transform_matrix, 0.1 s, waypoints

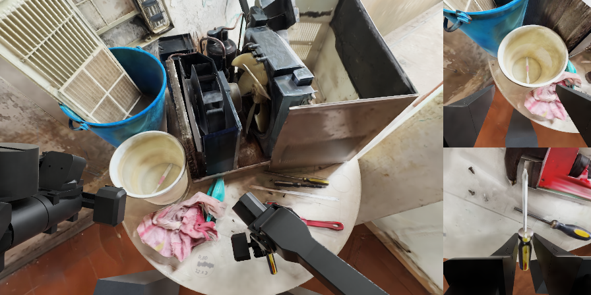R 203 -98 71, -3 -9 -100, 26 -96 7, 16. L 264 287 294, 55 -5 -84, -9 -100 0, 85. Camera 158 24 728, 45 4 -89, 9 -100 0
right matrix: 0.965 0.260 -0.033 0.203 0.256 -0.963 -0.085 -0.098 -0.054 0.074 -0.996 0.071; gripper: 0.016
left matrix: 0.833 -0.094 0.545 0.264 -0.078 -0.996 -0.053 0.287 0.548 0.002 -0.836 0.294; gripper: 0.085

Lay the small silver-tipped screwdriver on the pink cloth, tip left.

right matrix: 0.516 0.856 -0.034 0.144 0.833 -0.510 -0.216 -0.055 -0.202 0.083 -0.976 0.060; gripper: 0.000
left matrix: 0.834 -0.091 0.545 0.264 -0.076 -0.996 -0.050 0.287 0.547 0.000 -0.837 0.293; gripper: 0.086
